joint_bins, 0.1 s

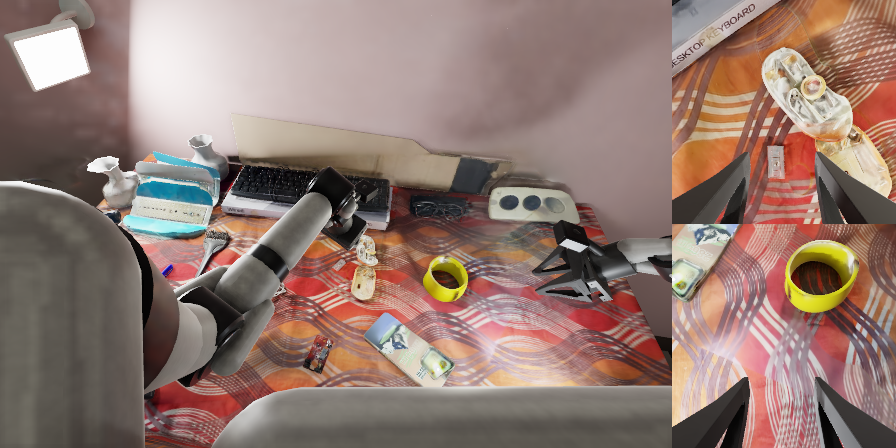R joints -1 90 -21 -104 31 -12 -54, 418 -331 143, 17 63 -76, 96 -26 0, 41. L joints -18 7 -31 -89 -8 70 -29, 573 25 90, 30 -26 -92, -67 -74 -1, 40. Torso joints 686. Base. Camera 66 58 667, 69 0 -72, 0 -100 0

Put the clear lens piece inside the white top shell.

128 128 128 128 128 128 128 113 130 131 129 127 129 131 130 118 128 128 128 128
